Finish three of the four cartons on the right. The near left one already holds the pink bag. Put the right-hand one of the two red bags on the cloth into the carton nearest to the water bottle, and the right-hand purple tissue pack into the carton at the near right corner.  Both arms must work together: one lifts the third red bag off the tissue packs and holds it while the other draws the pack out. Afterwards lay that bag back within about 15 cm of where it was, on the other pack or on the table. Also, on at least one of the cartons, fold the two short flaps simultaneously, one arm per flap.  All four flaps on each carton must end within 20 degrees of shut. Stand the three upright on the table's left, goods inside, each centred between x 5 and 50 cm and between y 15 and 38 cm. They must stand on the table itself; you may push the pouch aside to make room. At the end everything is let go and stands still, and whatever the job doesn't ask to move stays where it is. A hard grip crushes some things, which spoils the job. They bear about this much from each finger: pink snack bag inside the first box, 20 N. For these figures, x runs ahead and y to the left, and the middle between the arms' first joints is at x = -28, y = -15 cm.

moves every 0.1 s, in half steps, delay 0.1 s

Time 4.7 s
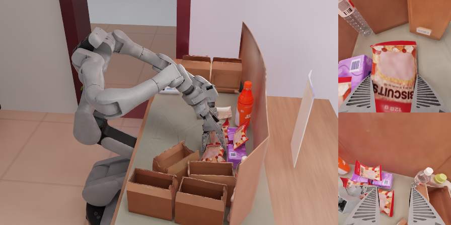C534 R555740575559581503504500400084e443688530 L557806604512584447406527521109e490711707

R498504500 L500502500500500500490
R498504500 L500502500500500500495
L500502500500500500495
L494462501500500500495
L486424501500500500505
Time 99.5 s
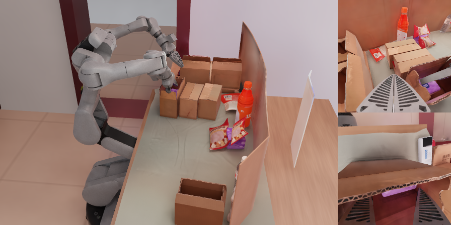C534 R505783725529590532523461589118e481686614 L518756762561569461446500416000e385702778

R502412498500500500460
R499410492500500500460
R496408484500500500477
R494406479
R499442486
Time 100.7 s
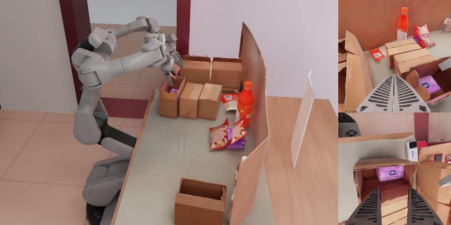C534 R503757722529590532524460589074e481673609 L518756762561569461446500416000e385702778

hold
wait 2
R501486474510504501460 L500508496500500500490
R503472447520510502460 L499516490
R508474443520512504460 L497518486
R502492440520512504470 L497518486
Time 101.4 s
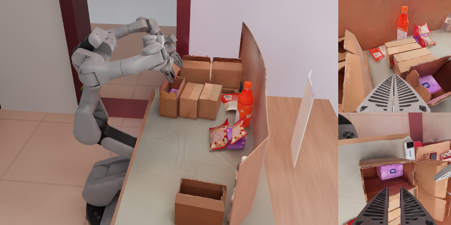C534 R503753716529587539527453584026e482674599 L518757761561569461446501416000e385702778

R495506432524514502480 L497520486
R496510440520512502500 L499516488
R496526442518510500500 L499516488
R492536440522512496500 L499518486e492498499
R486542439520512496500 L499518486e492498499
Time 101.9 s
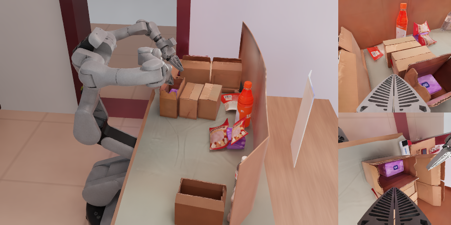C534 R501754702533578552533438571000e481682575 L517761759561569461446501416000e384704777

R483548447520510496500 L495522486
R481554454520512496500 L495520486
R478552458518512498500 L497518488
R494530501510506499500 L491512469
R510512541 L485506447
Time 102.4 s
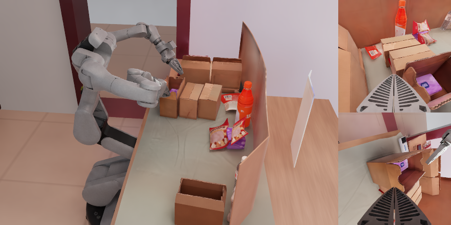C534 R497765691541568561536427557000e474696560 L517765755561569461446501416000e383705777

R518502563 L480506436
R512508561 L480506438
R512514557 L482510441
R511520551 L485516445
R505530532 L488526465
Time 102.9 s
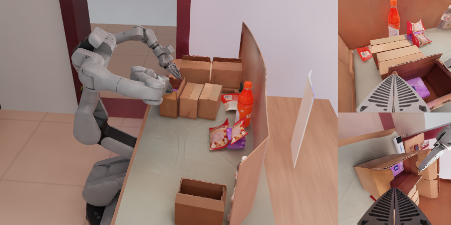C534 R501766705542567562536426556000e478701572 L513767741561569461446501416000e379709774

R500536516 L494532484
R497542506 L498534496
R499540506 L498538500
R498526504 L498524504
R498510502 L501508506
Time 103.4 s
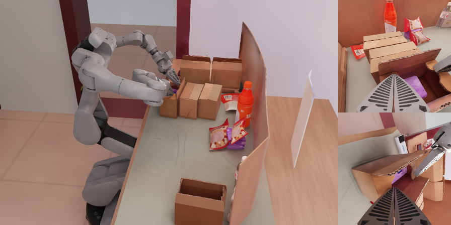C534 R502774708542567561537426556000e478705576 L512774736561569460445500416000e377711773

R500460500 L501456506
R500416500 L498410504
R532406497 L464414498
R559424490 L430438501
R573460489 L416478502
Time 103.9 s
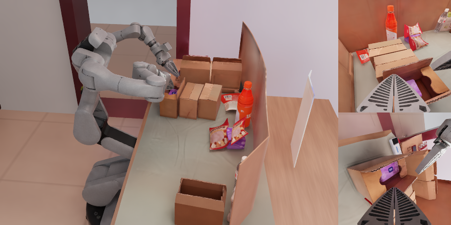C534 R504760709541567562537426557000e479699575 L508759738562569462446502416000e374708772

R575488491 L418504502
R573500489 L422508508
R549502491 L449508509
R535522492 L451518509
R534542495 L440526508
